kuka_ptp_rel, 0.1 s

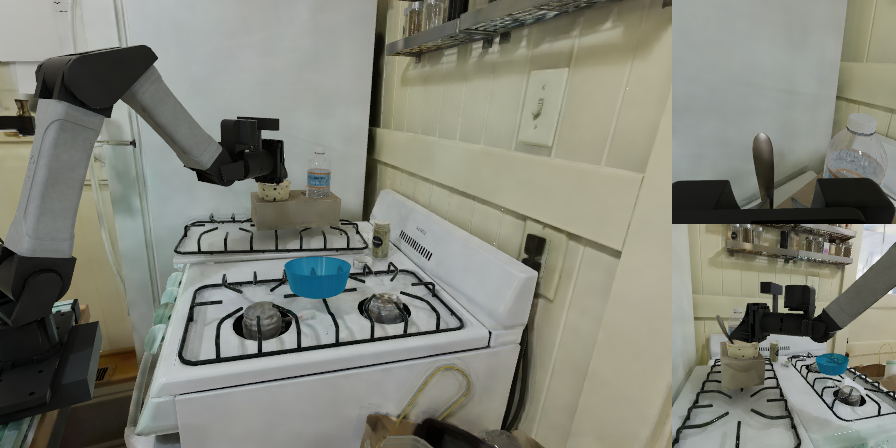R joints 31 111 64 46 -14 0, 463 324 196, 71 70 -2, 70 -71 0, 21. Camera 175 -539 367, 44 84 -31, 89 -45 4

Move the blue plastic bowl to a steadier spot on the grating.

PTP_REL {A1 -0.48, A2 -2.33, A3 -2.64, A4 0.21, A5 -0.49, A6 -0.01}
GRIP(21.9)
